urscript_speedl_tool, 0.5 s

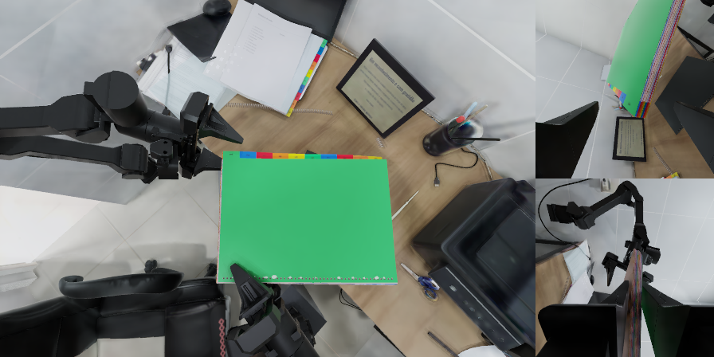R -50 437 -68, -60 -2 80, -6 -100 -6, 9. L -67 441 136, 94 23 -27, -31 90 -30, 86. Camera 762, 0 98 20, 100 0 0

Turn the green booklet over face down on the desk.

speedl(in_tool([0.000, 0.000, 0.000, 0.00, 0.00, 0.00]), a=5) # right
rq_move(255) # right
speedl(in_tool([0.122, 0.041, -0.021, 0.11, 0.49, 0.68]), a=5) # left
rq_move(0) # left
